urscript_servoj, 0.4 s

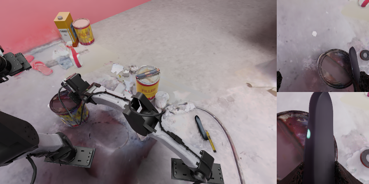R joints 65 157 139 -21 2 4, 301 355 247, 36 68 -64, 87 -49 -4, 35. L joints 41 73 84 -66 -2 -7, 227 490 473, 40 40 -83, 74 -67 3, 93. Camera -84 -40 868, 57 7 -82, 12 -99 0
servoj([1.1354, 2.7392, 2.4205, -0.3688, 0.0333, 0.0739]) # right
rq_move(161) # right
servoj([0.7231, 1.2688, 1.4598, -1.1598, -0.0321, -0.1152]) # left
rq_move(2) # left

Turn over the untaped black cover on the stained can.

servoj([1.1426, 2.7809, 2.3834, -0.2992, 0.0504, 0.0468]) # right
rq_move(189) # right
servoj([0.7221, 1.2887, 1.4621, -1.1838, -0.0583, -0.1105]) # left
rq_move(1) # left
